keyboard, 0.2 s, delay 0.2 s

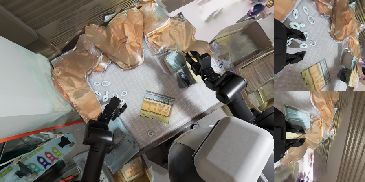R 310 900 323, -22 58 78, 90 -18 39, 16. L -106 985 34, 31 84 45, 84 -1 -55, 48. Camera 1021, -1 99 10, 100 1 0

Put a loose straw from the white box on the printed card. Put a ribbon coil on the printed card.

R> a19 f3 s18 k4 q2 j2 L> x1
